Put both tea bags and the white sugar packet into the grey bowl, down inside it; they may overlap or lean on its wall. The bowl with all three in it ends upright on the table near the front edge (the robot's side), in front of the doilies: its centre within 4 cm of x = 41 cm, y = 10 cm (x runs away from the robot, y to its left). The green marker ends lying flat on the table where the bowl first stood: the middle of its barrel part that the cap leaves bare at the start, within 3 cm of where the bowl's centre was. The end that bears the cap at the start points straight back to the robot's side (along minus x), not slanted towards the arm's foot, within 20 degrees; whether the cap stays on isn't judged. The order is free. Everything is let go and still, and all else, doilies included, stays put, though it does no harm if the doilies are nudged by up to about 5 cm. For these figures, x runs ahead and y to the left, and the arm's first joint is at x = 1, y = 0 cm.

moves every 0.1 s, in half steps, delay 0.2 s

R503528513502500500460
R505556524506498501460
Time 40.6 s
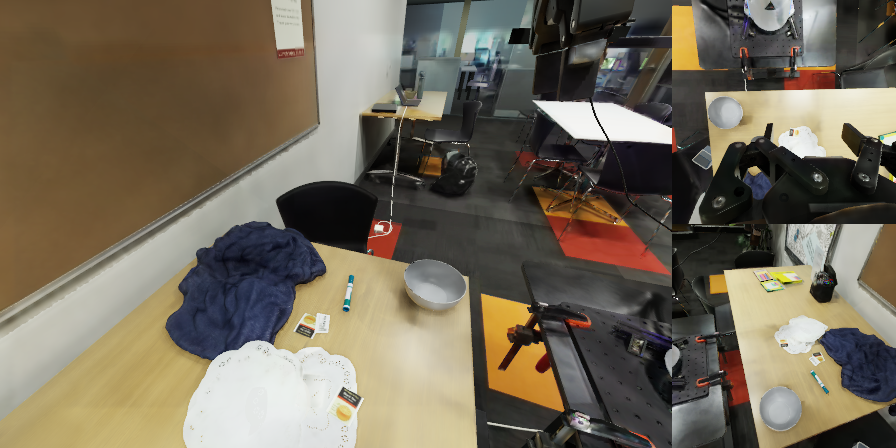C534 R552513318517597484462491408088e654441291

R509602545509498504460
R515636565513496505469
R522658578515494505479
R526668581517494506488
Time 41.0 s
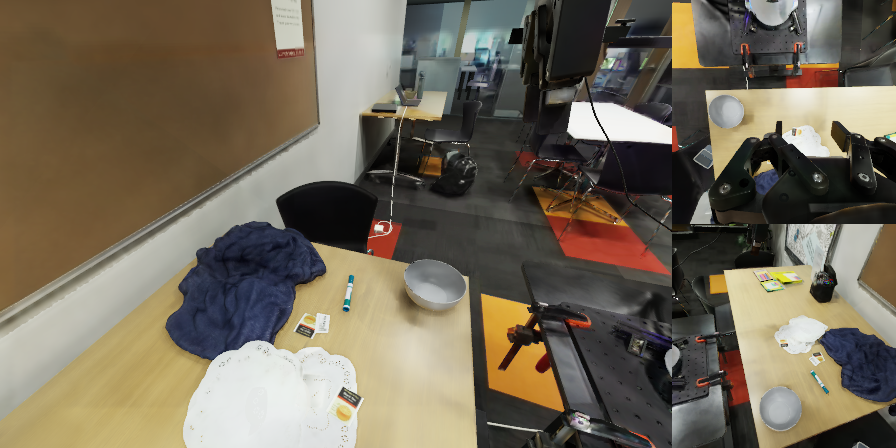C534 R552524322516598487462494408057e653441291

R526668581517494506500
R524666579517494506500
R522664578517492506500
R522664578517492506500
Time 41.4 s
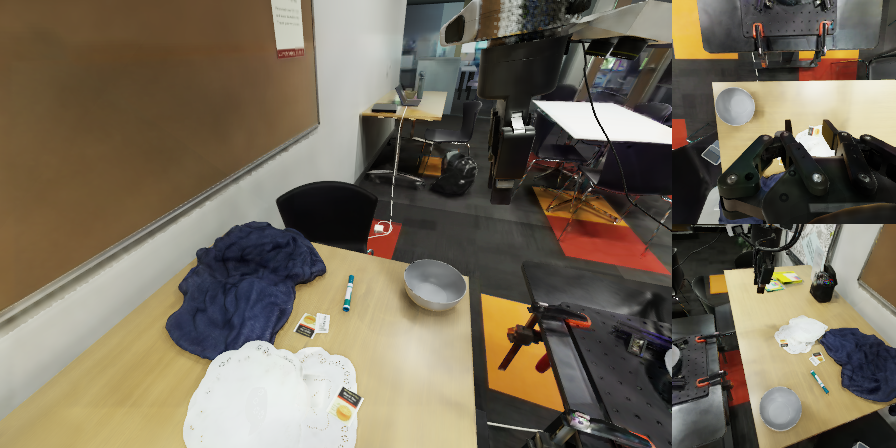C534 R555549333513599495463500407045e649441293

R520664578517492506500
R520666580517492506500
R520666580517494506500
R518668579517494506500
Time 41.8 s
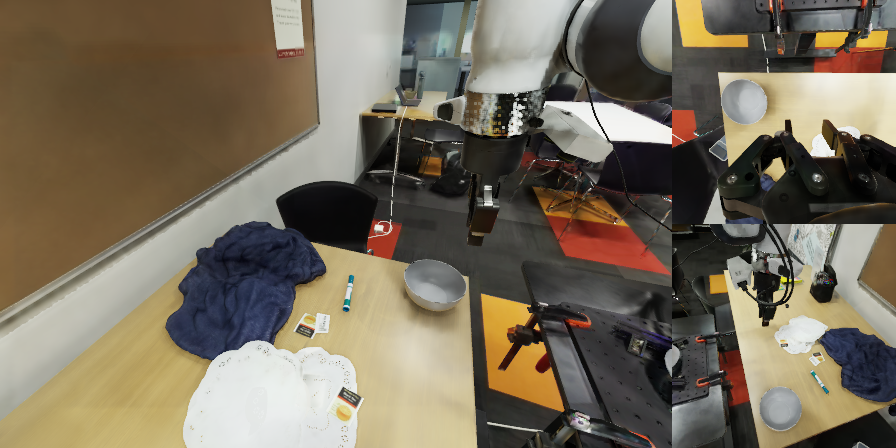C534 R558573344510599504465507406045e638441298

R516668579515496505500
R514670577515496505500
R510660570510498502500
R507650563506500501500
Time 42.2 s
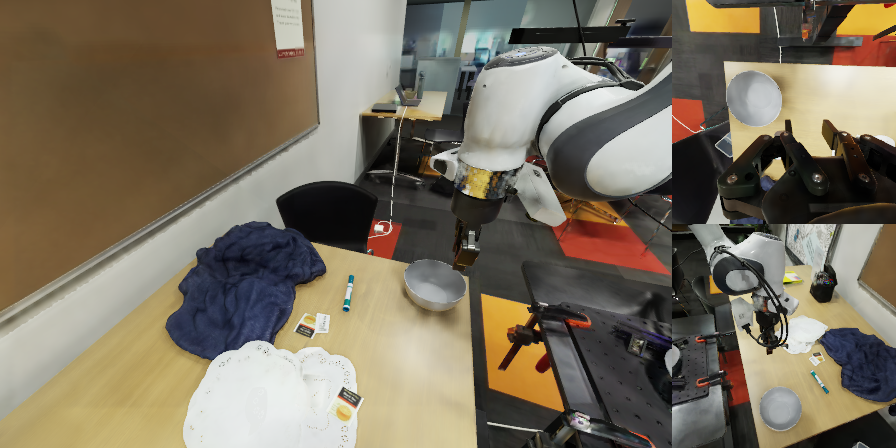C534 R562597355506599513468514406045e621444308

R498640559
R494636558
R492626547
R490618539
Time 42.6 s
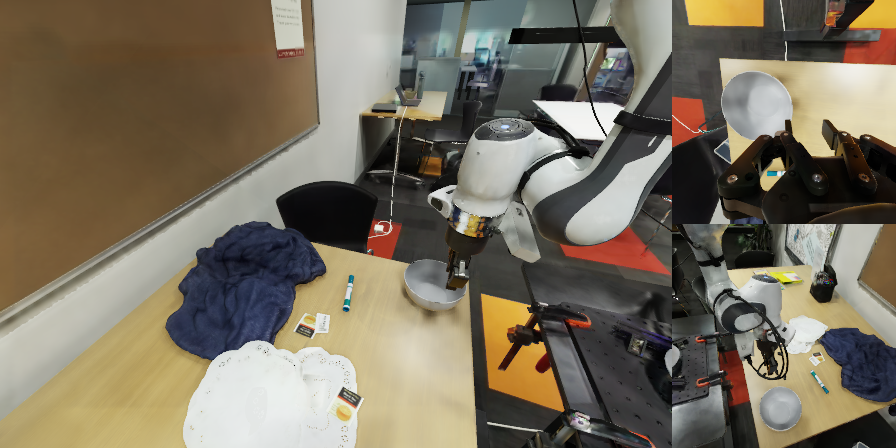C534 R565617361506599514468515406045e602455320

R488582528
R487550522
R486522519
R488504518
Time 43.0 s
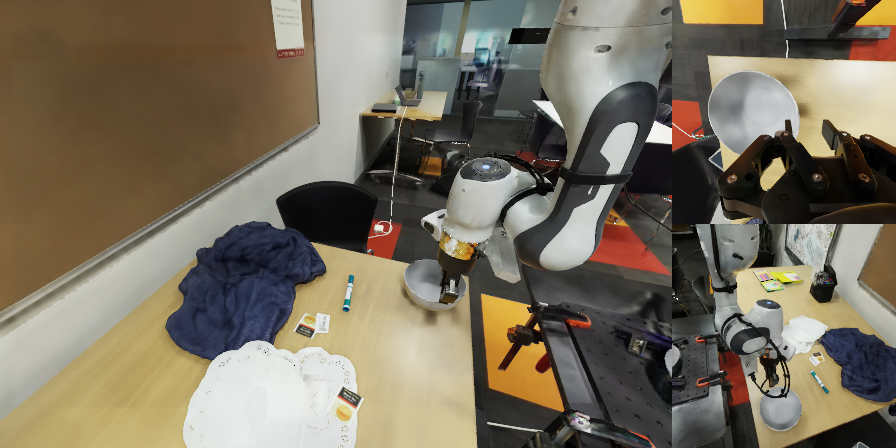C534 R565631364507599514468515406045e590465326

R489496514
R491496512
R494498507
R497498503
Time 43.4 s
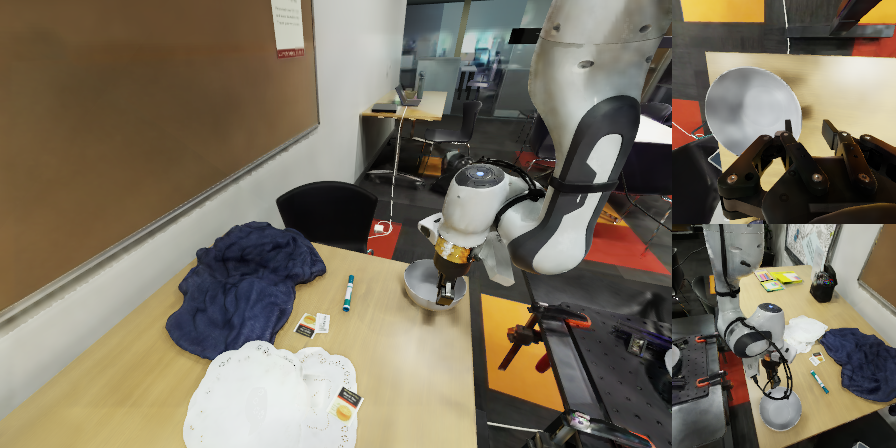C534 R564632366506599515468516407045e588468326

hold
hold
hold
R499524504
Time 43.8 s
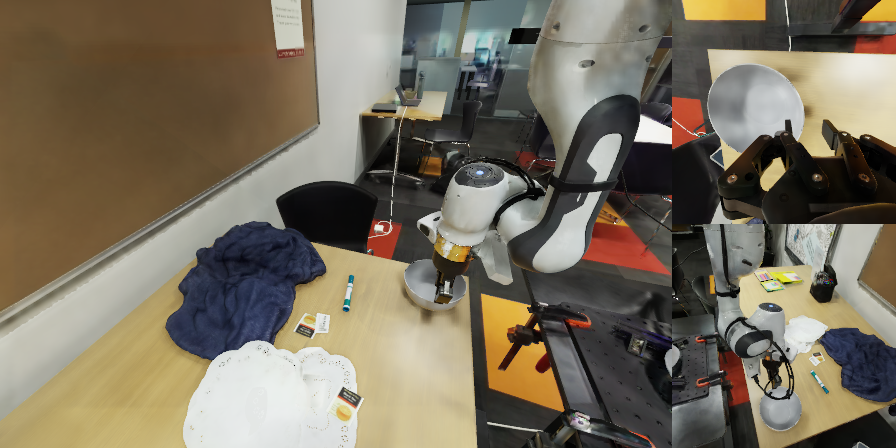C534 R564632366506599516468517407045e588468326

R496548507
R497566512
R499578514
R499580514
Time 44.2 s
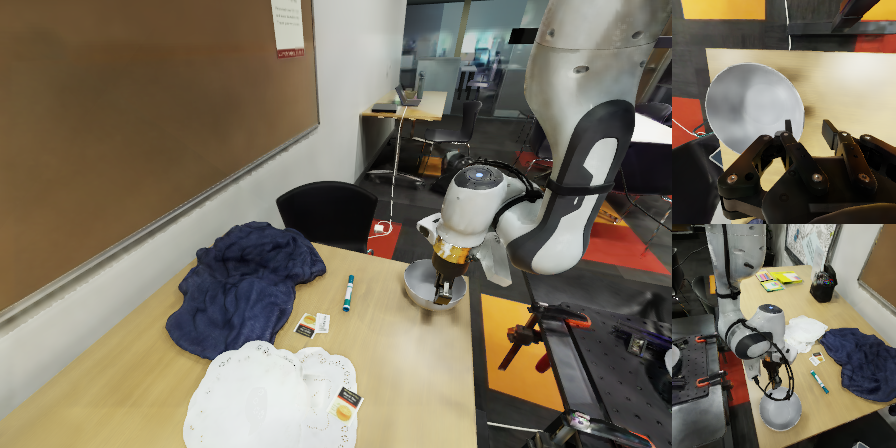C534 R563635366505599516468516407045e585471327

R499578514
R497556512
R498534510
R496516507502502500475
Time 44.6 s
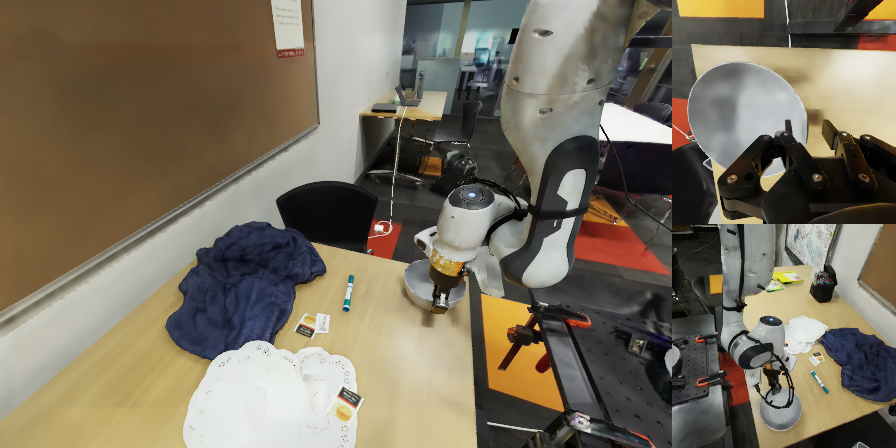C534 R564645368506599515469516406045e580479329

R494504507502502500475
R497500505502504500460
R497500503502504500467
R500500502502504500477
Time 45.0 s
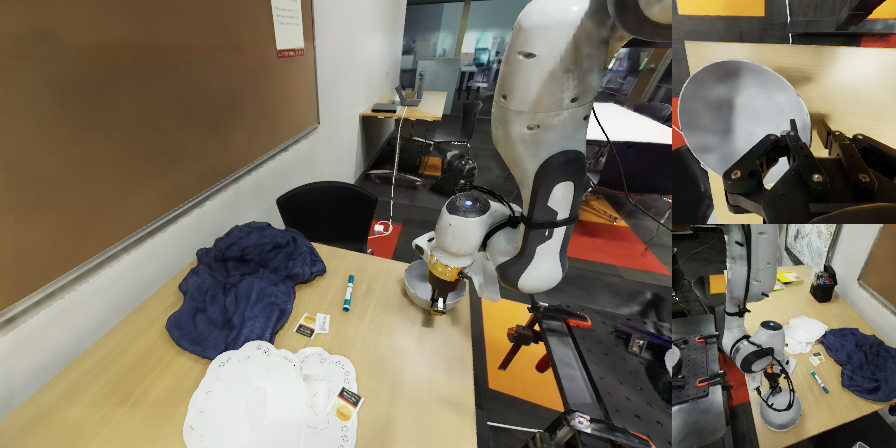C534 R564647368506599516469517406023e578483330

R500500500500502500486
R502500498500500500495
R505500497498498500495
R505480497498498500495
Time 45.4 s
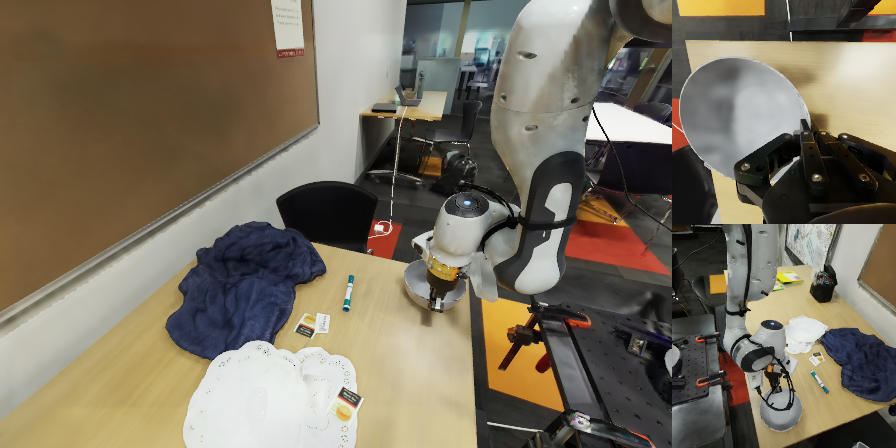C534 R563647369506598516468517407005e578482329

R505458495
R503436484
R502418474
R502414462
R505418450
R507436457
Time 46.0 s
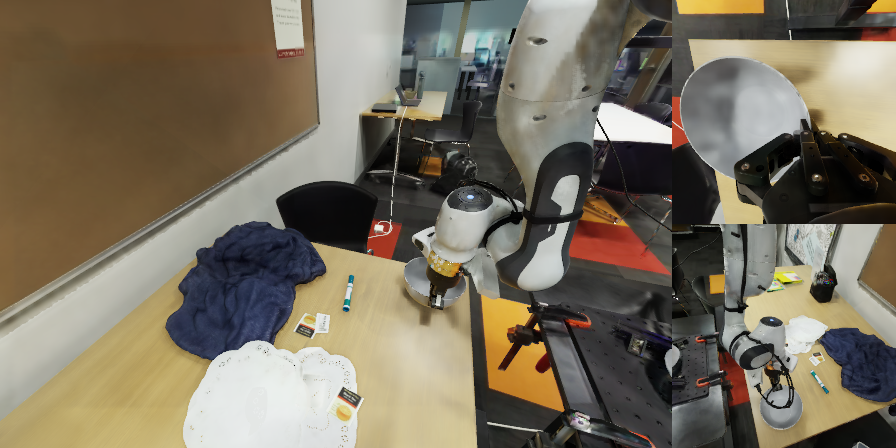C534 R562641368504599516467517407005e580478327

R511454468
R514468483
R516476493
R515480497
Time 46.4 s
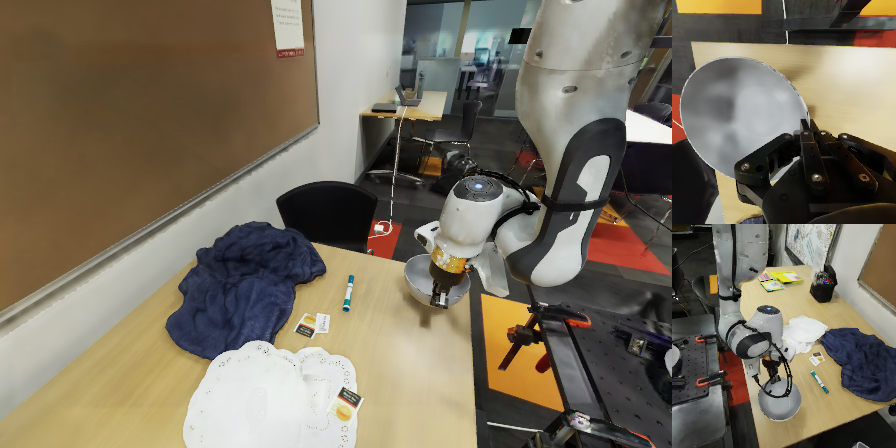C534 R561636363503599516469516406005e583472324

R513480499
R508482500
R504484499
R502490498
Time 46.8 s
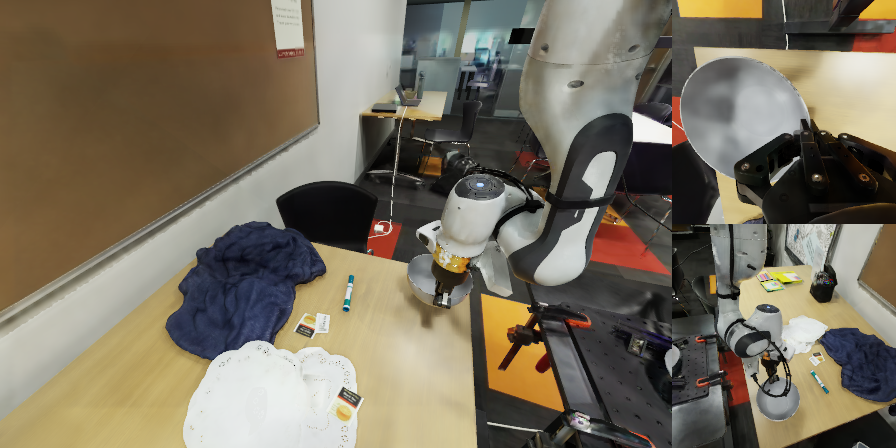C534 R562635362505599516468517407005e584470324

R502496498
hold
R500504500
R498506502
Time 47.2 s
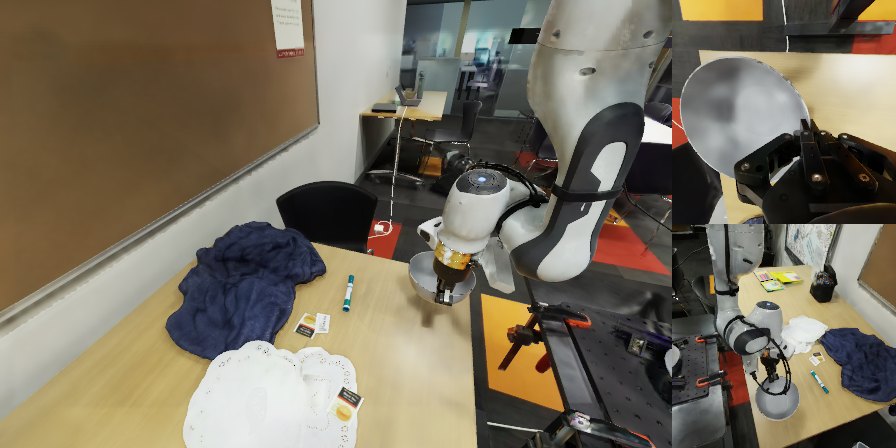C534 R563633362506599516468517407005e585468323

R498504502
R498504502
R498504502
R498504502
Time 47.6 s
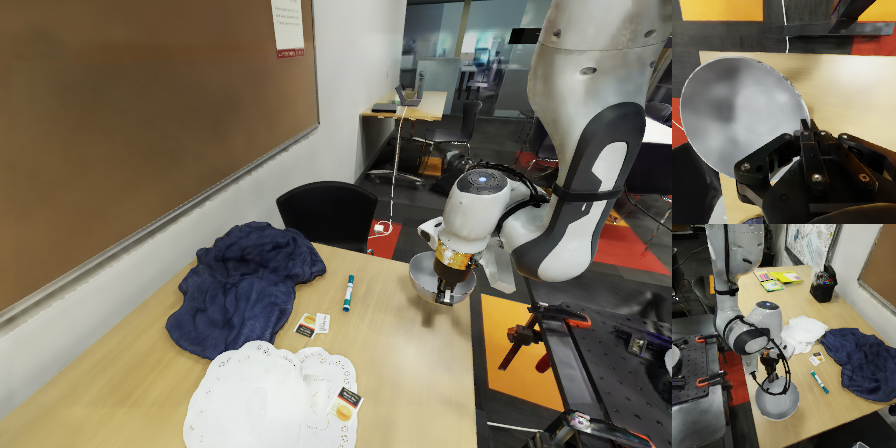C534 R563633362506599516468517407005e585468323

R498504502
R498504502
R498504502
R498504502
R498504502
R497504503
R497504503
R495504503
R498502502
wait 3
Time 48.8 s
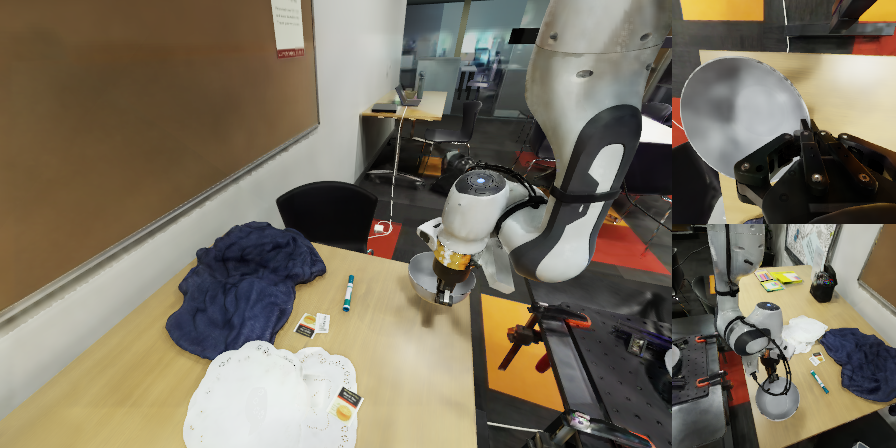C534 R563634362506599516469517407005e585469322

hold
R488498469
R476498440
R459498395
R450496361
R448494340
R451492334500506500495
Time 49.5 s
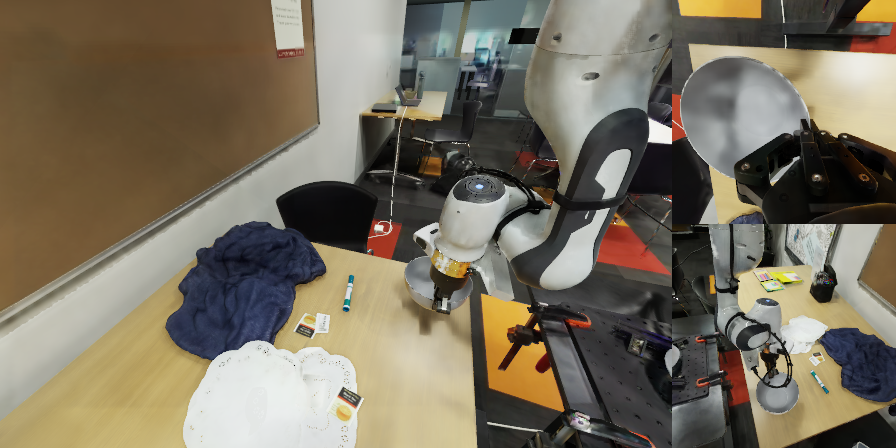C534 R557634353505599516471517406005e582469316

R455488337500508500495
R460486342500508498495
R461484347500508498495
R459480348501508496495
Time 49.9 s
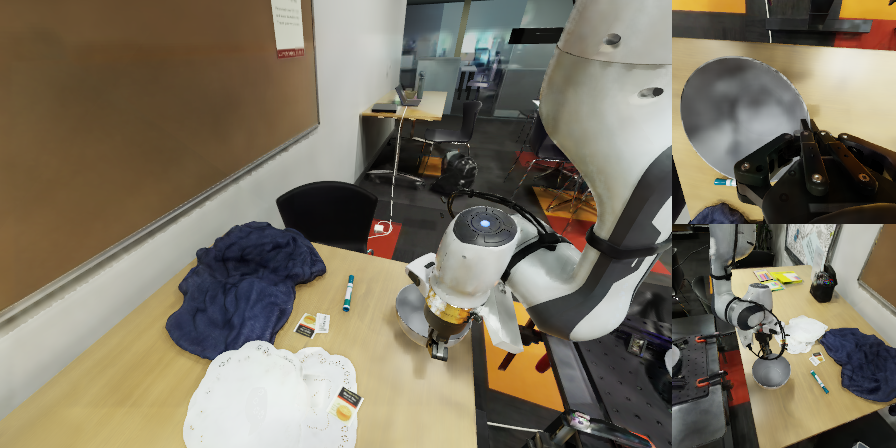C534 R547635328504599516471516406005e579469301

R456480354503508497495
R453482357503508497495
R460490379502508498495
R468498399502508498495
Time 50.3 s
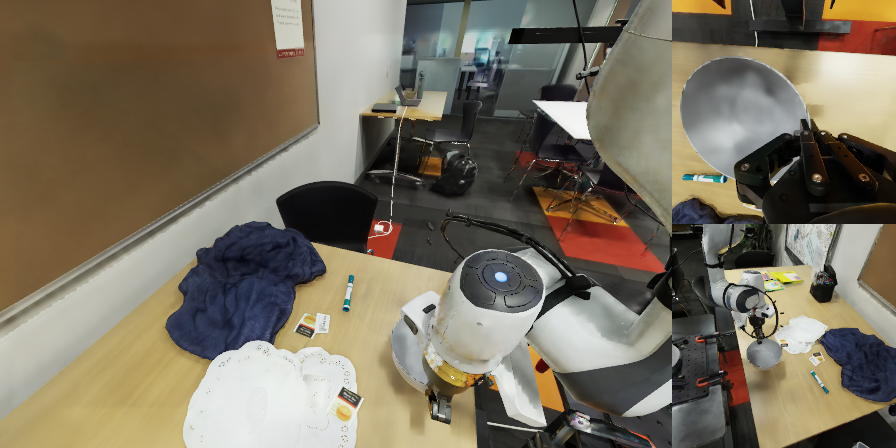C534 R540634305504599516471516406005e579468289

R477516426503508497495
R482534441501508496495
R486550452501508496495
R489560457501508496495
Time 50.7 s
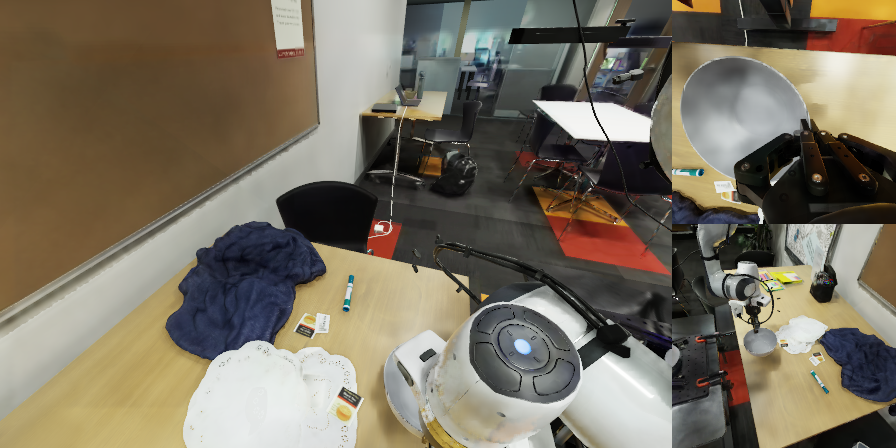C534 R534634290503599516471516406005e579469281

R493554468503508497495
R495544476503508497495
R497534483502506498495
R498528489500506498495
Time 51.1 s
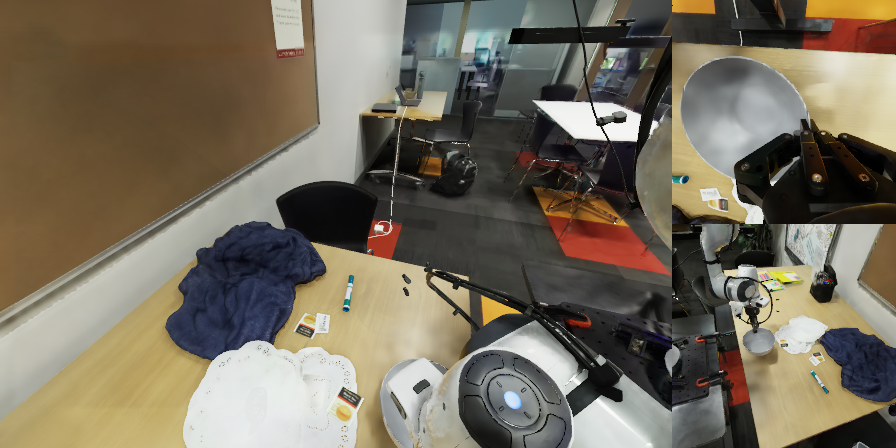C534 R533641285504599516470516406005e576474278

R502526492500506498495
R501526494500506498495
R501520494500506500495
R502514492500508500495
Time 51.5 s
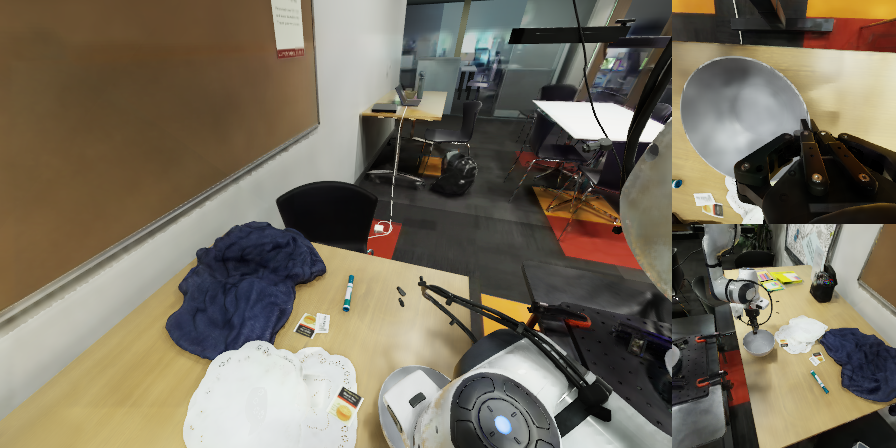C534 R532645285505599517471517406005e574478277

R502508492500508500495
R502506492500506500495
R504504493500506500495
R504504493500506500495
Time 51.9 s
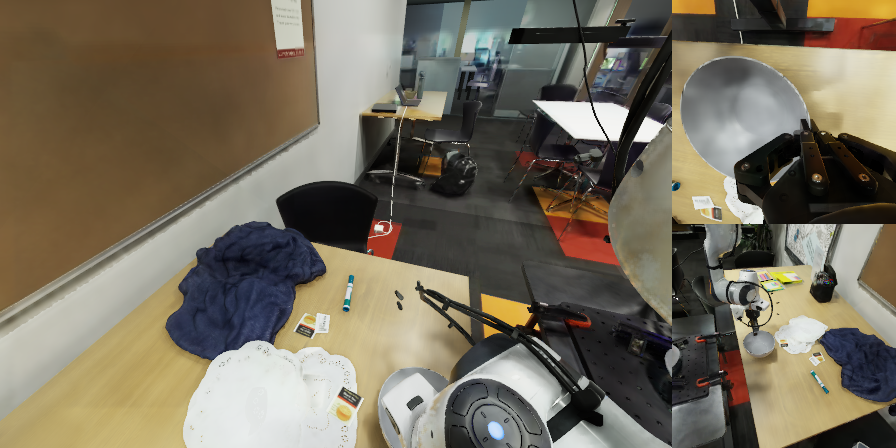C534 R532646285505598517470518406005e573479276

R504502493
R503502495
hold
hold
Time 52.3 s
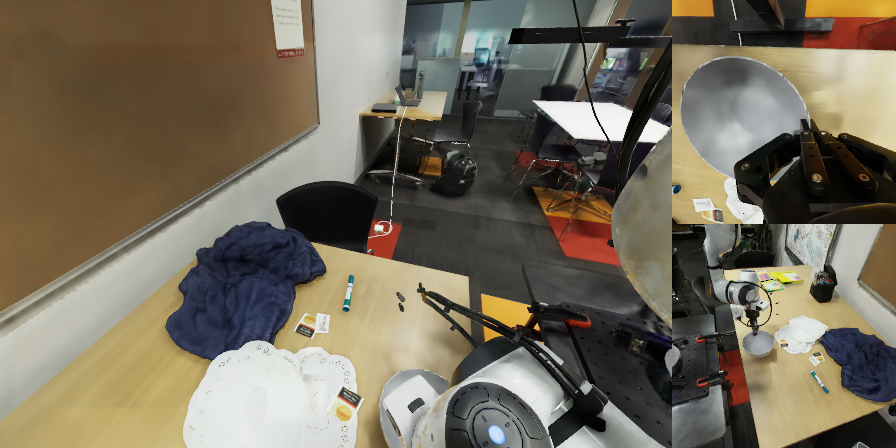C534 R533646284505598517468517407005e573480276

hold
hold
hold
R500498502500500500530
R500498502500500500530
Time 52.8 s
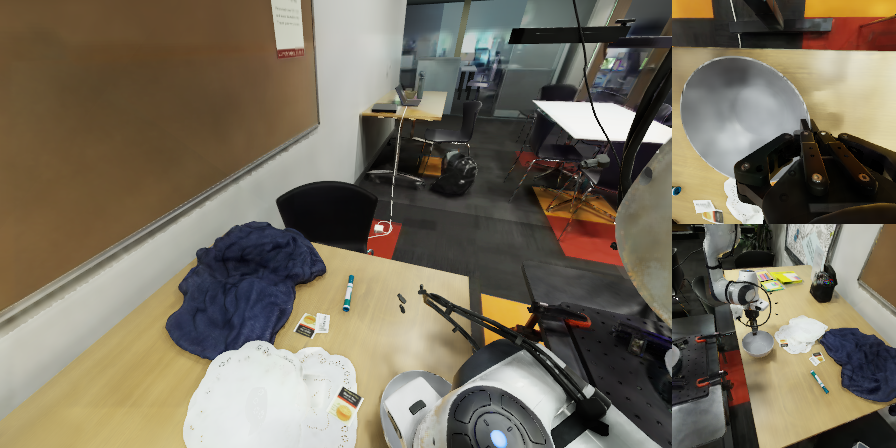C534 R533646284506598517468518407005e573480275

R500498502500500500529
R500498502500500500520
R499464496500500500511
R496428491
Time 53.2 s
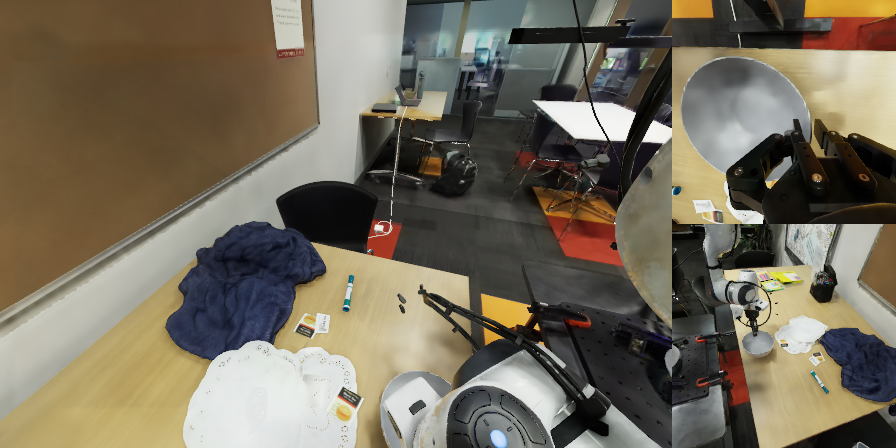C534 R533646284506598517468518407033e573479275

R469414520493508503540
R448410552489514502540
R429440595481526504540
R414474625476532507535
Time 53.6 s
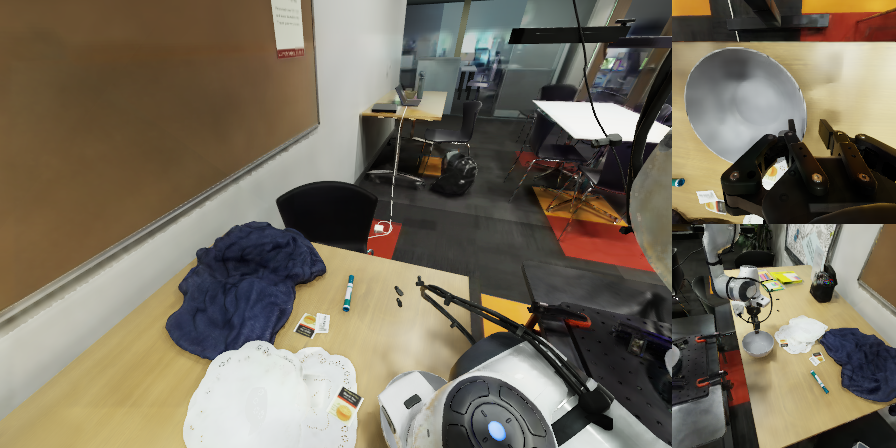C534 R527639284503599515464515408046e575476281

R409510630476530507526
R411538620478526506517
R420568589484516501508
R425590566490506498500
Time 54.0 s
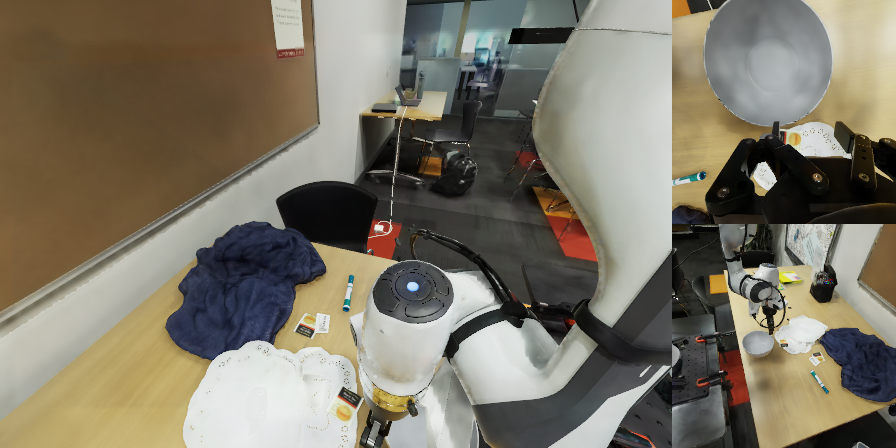C534 R514635305500600504448503415081e573475298

R436602540495500497500
R446604525497496497500
R463578509497496497500
R477550501497496497500
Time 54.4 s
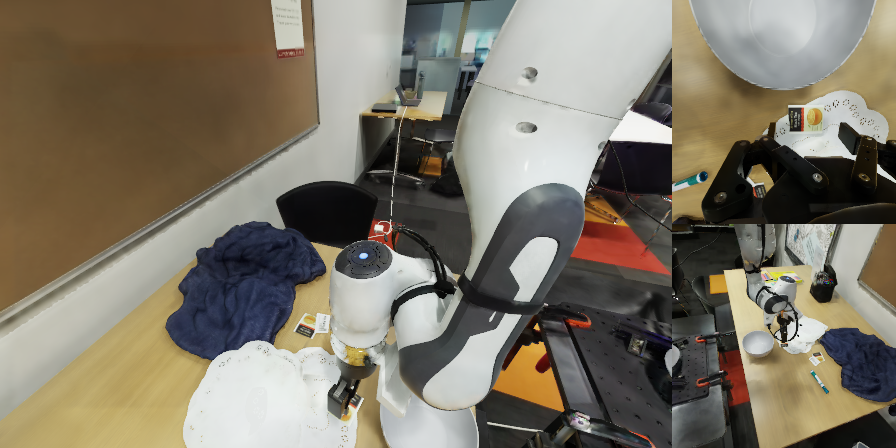C534 R505646316499600501444500417082e568485308

R486524499497496497500
R492508498
R497502497497496497500
hold
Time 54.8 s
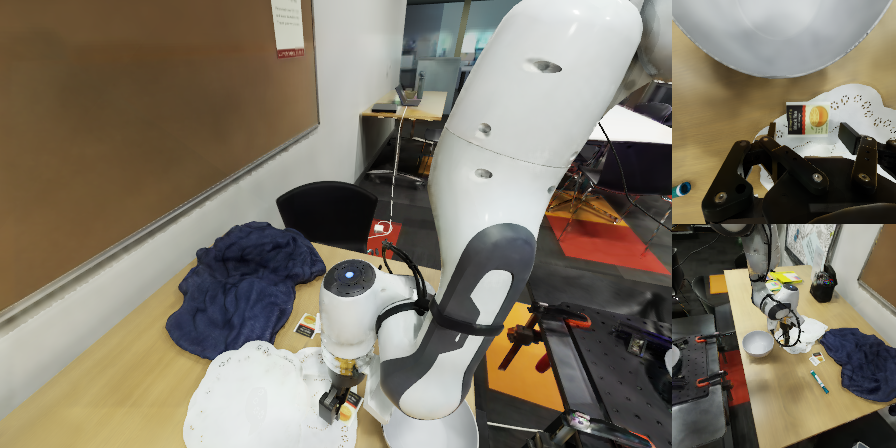C534 R502652316499600501444500417082e565493309

R502504498
R504504499
R504504499
hold
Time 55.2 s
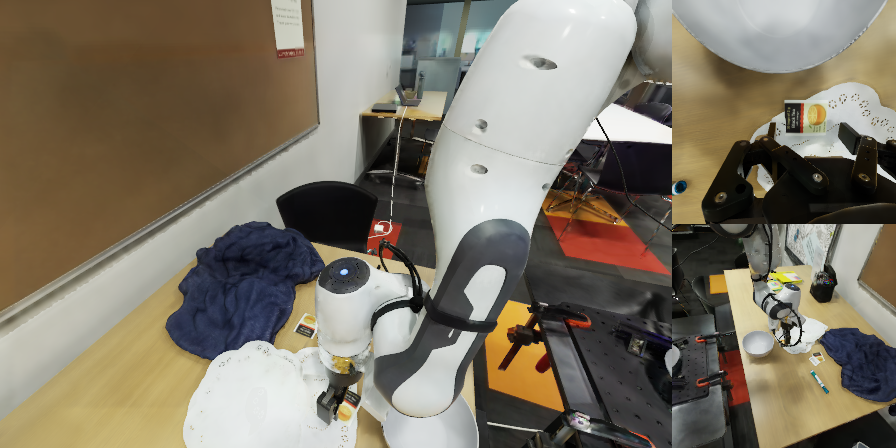C534 R502652316500600499445500416082e565493310

hold
hold
hold
hold
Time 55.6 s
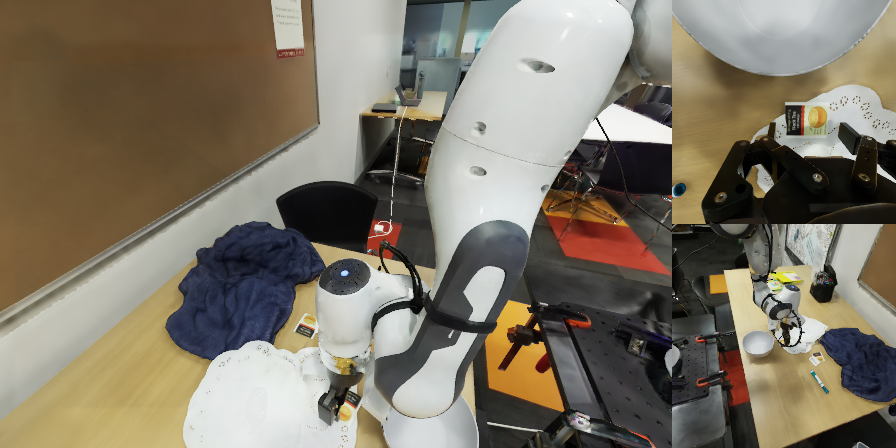C534 R503653316501600499445500416082e565494310

R498504500
R496510499502498502500
R496514499
R494518499
R492522498
R490520498
R490520498
R490522498
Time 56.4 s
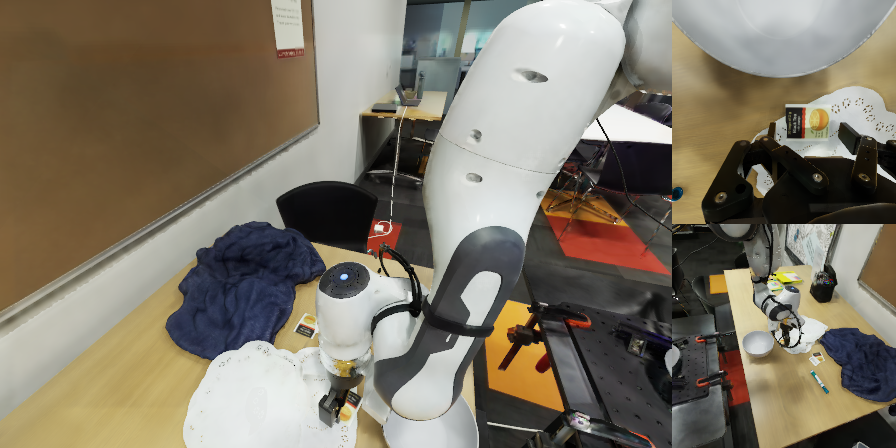C534 R503655316501600499445500416082e565495310

R492518498
R492516500
R492514500
R492514500503498505500
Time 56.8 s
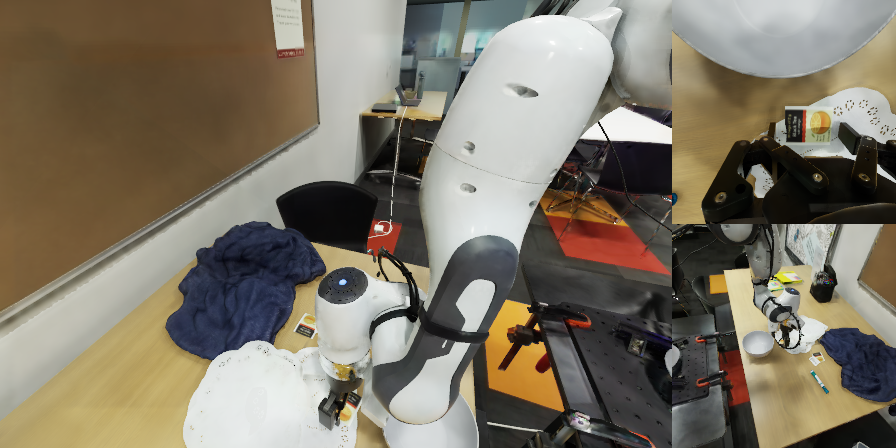C534 R503657316502600499445500416082e564497310

R492514500503498505500
R492516500503498505500
R492516500503498505500
R491516502505498505500
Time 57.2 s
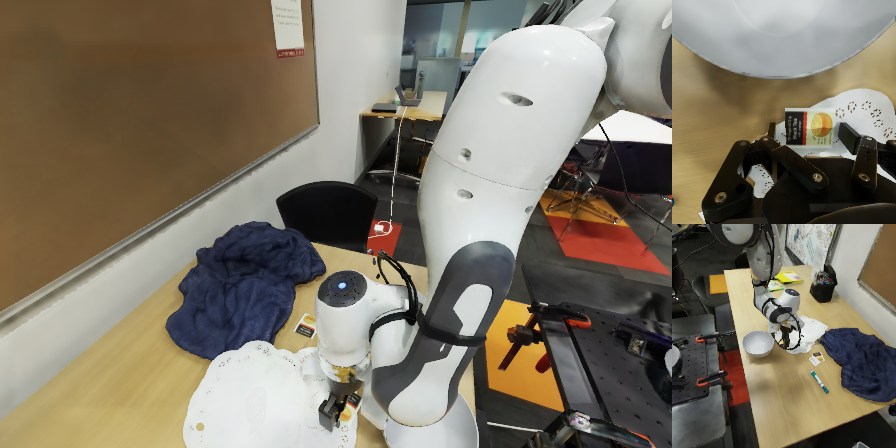C534 R503659315502600499446500416082e564498310

R491518502505498505500
R491520502505498505500
R491524502505498505500
R500500500500500500500
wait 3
R500500500500500500494
R500500500500500500494
R500500500500500500488
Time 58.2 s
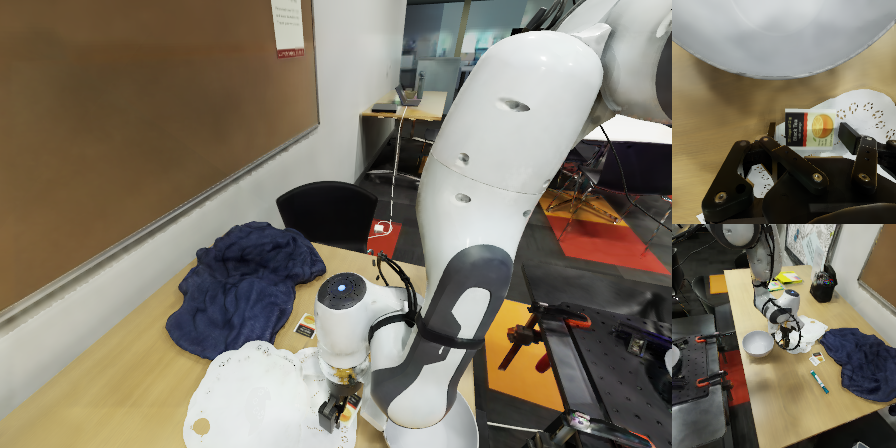C534 R503659315502600499446500416081e563499310

R506504501500500500494
R506504501500500498460
R508508500500500498460
R508508500500500498460
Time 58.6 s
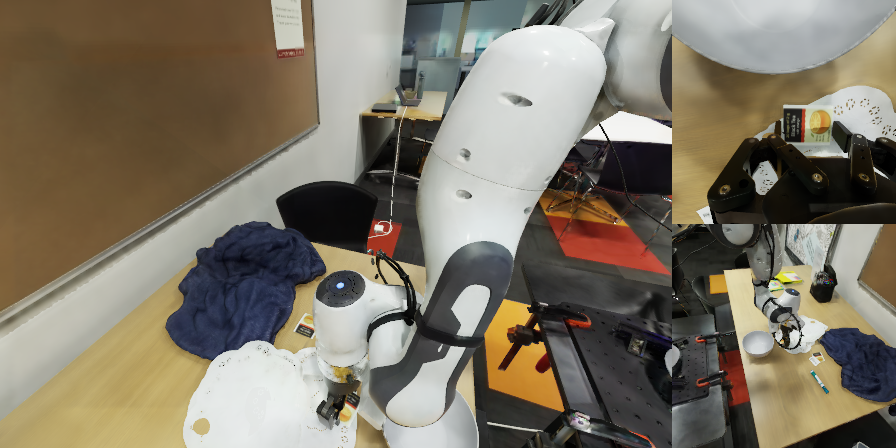C534 R502658315501600499446500416067e564498310

R511512498500500498460
R513506497500500498460
R515498495500500498460
R520492492
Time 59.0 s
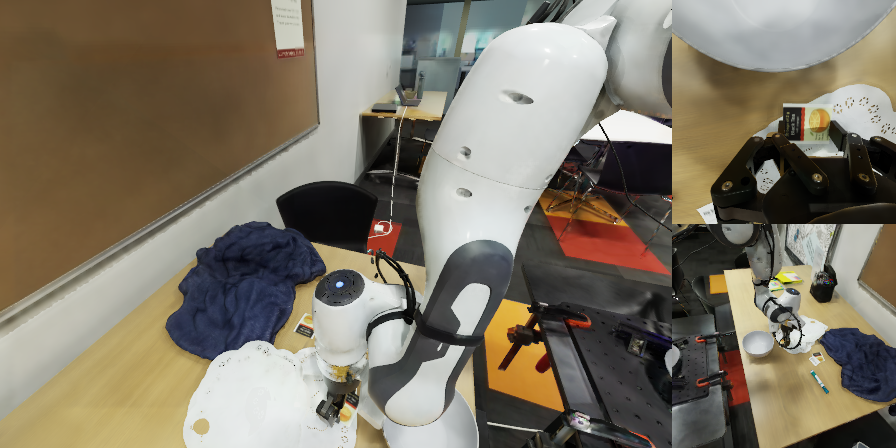C534 R501658315501600499446500416061e564498310

R525484489
R530454486
R534424485
R532380484
R523342489
R520362492
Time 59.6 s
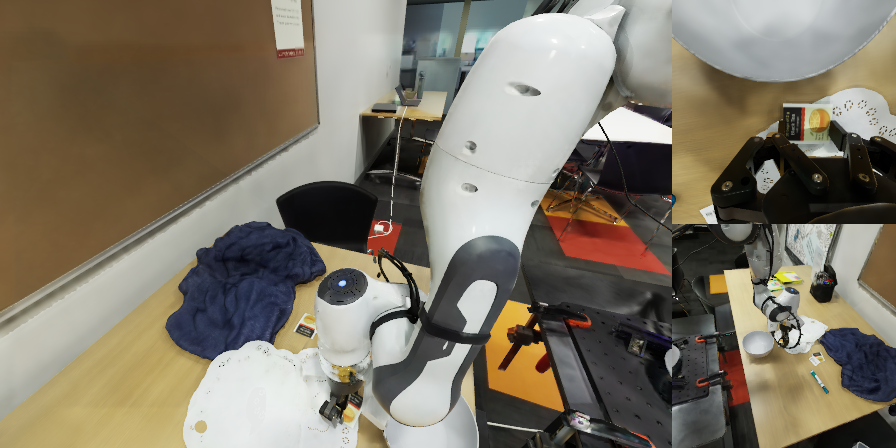C534 R504654314502600498446500416061e565493310

R522396494
R526438495
R526468495
R519480496
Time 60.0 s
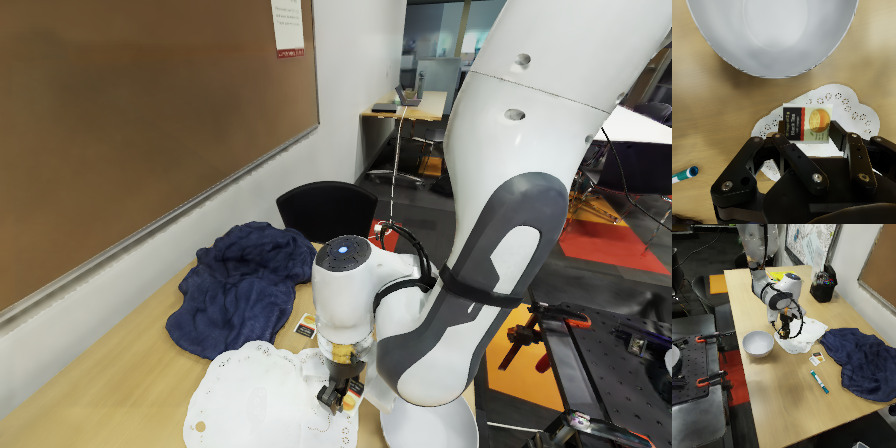C534 R503639314502600499446500416061e570483309

R511482498
R500482500
R496484499
R496490499
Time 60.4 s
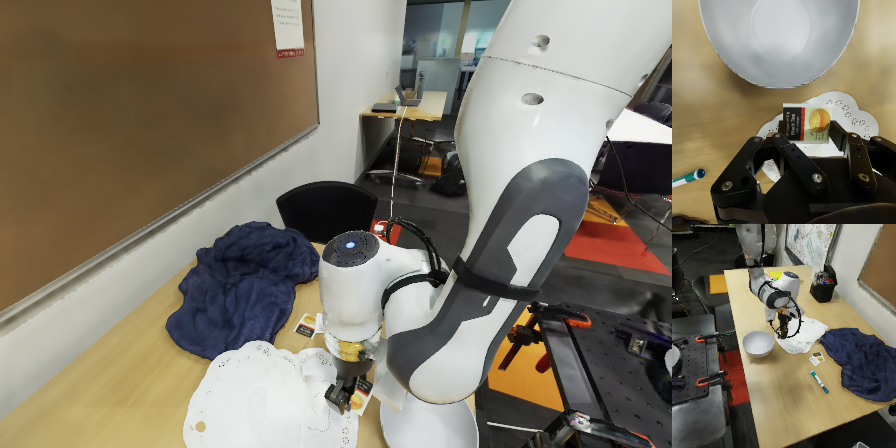C534 R507638313503600498446500416061e571480308

hold
hold
R498506502
R497506503
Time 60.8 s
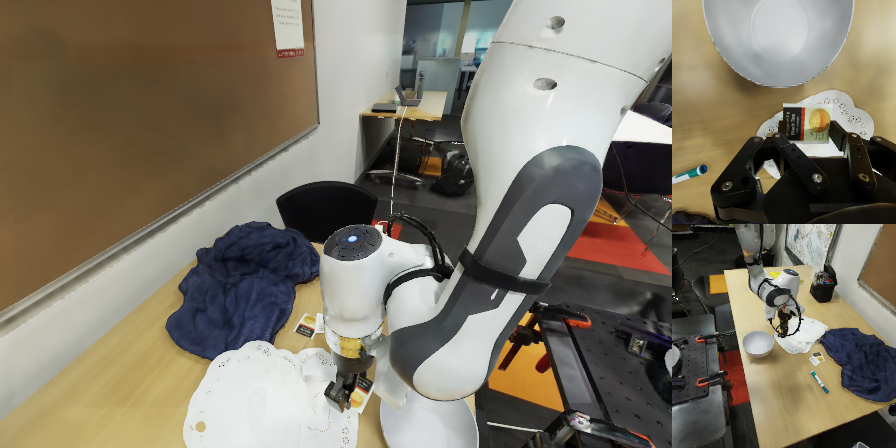C534 R506636313502600499446500416061e572479308

R497506503
R497506503
R497506503
R497506503
R497506503
R496506501
R496504501
R494504501
R494502501
R494502501
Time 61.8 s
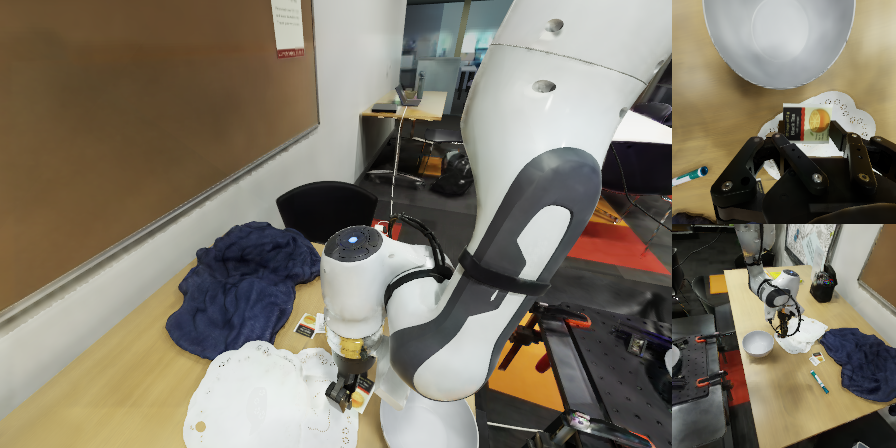C534 R507637313503600499445500416061e572479308

R494502501
R494500501
R496500501
hold
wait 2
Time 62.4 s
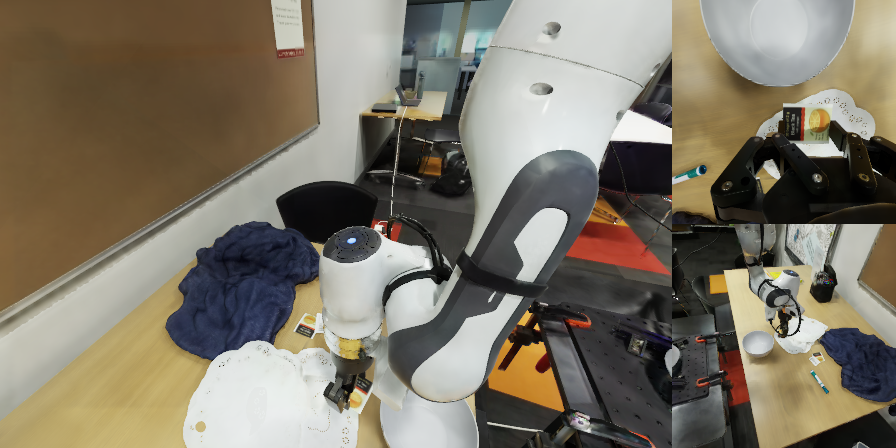C534 R506637313502600499445500416061e572479308

R528484492502500502490
R555468483
R603464467501500504490
R645458455
R668466450
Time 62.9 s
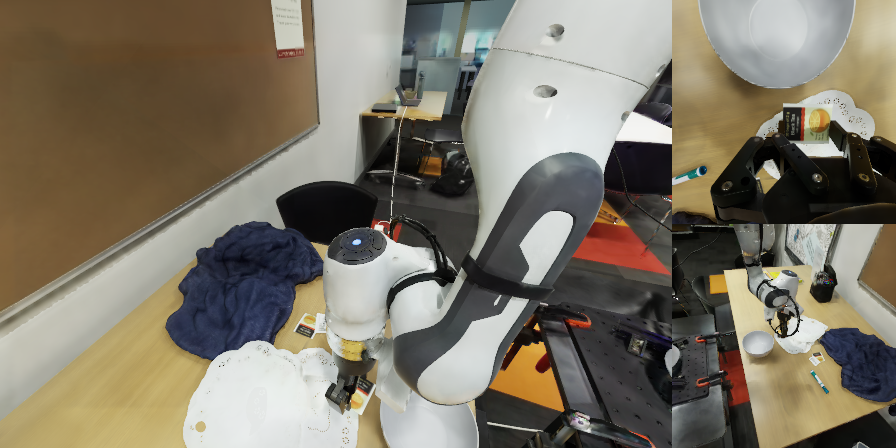C534 R509637312500600499445500416061e573477307

R676476450
R645506461
R613532471
R571560484
